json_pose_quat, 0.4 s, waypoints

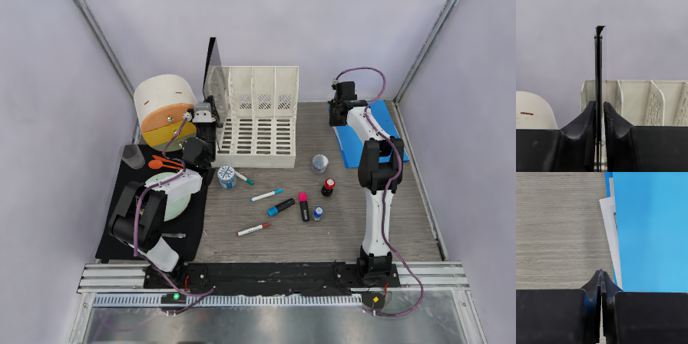R 578 -270 65, 62 -1 -78, 0 -100 1, 0. L 465 177 327, 90 -2 44, -3 -100 2, 7. Camera -160 8 963, 50 3 -87, 0 -100 -3
{"right": {"position": [0.578, -0.270, 0.065], "rotation": [0.005, 0.944, 0.000, 0.330], "gripper": 0.000}, "left": {"position": [0.465, 0.177, 0.327], "rotation": [0.017, 0.530, 0.000, 0.848], "gripper": 0.007}}

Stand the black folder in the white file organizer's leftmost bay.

{"left": {"position": [0.463, 0.179, 0.313], "rotation": [0.012, 0.542, -0.007, 0.840], "gripper": 0.000}}
